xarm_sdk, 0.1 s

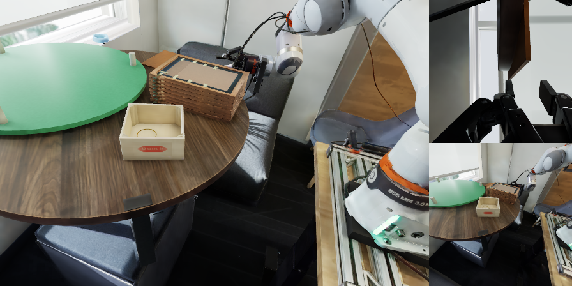R 591 -439 5, 88 48 1, -1 -1 100, 36. Camera 295 485 391, 21 -74 -65, -93 -36 12
arm.set_servo_cartesian([591.0, -439.5, 5.3, 89.1, 0.1, 118.5])
arm.set_gripper_position(343)

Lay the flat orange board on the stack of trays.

arm.set_servo_cartesian([593.9, -434.1, 4.4, 89.7, -0.2, 118.4])
arm.set_gripper_position(348)
